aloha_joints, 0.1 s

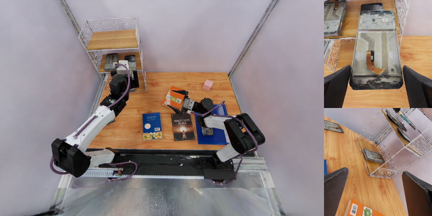R joints 24 92 34 74 -52 -27, 320 -32 242, 22 96 17, 72 -28 63, 83. L joints -22 72 61 2 -27 -1, 409 220 323, 99 8 -14, 7 -100 -4, 76. Camera -114 11 864, 51 2 -86, 2 -100 -1
[-0.391, 1.259, 1.061, 0.043, -0.467, -0.015, 0.90, 0.420, 1.606, 0.590, 1.288, -0.904, -0.467, 0.99]

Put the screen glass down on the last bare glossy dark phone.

[-0.330, 1.372, 1.148, 0.177, -0.415, 0.005, 0.73, 0.420, 1.606, 0.590, 1.288, -0.904, -0.467, 1.00]
